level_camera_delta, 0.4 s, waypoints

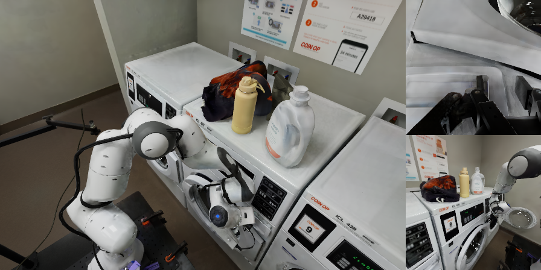R 197 981 464, 42 83 37, -67 0 74, 38. Camera 663, 0 69 73, 100 0 0

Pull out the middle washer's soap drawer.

R504503501500501501496
